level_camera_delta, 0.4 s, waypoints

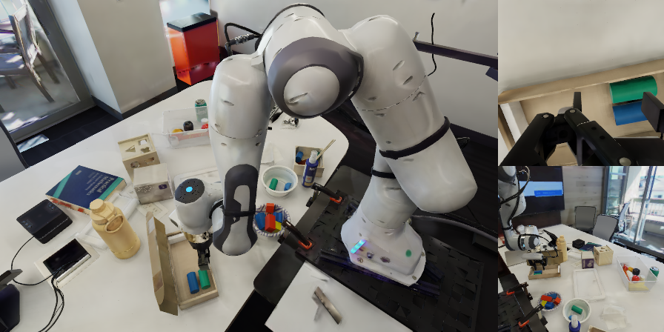R -136 810 386, 0 100 2, 14 2 -99, 63. Camera 904, 0 72 70, 100 0 0

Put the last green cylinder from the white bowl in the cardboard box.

R590480610498576507492
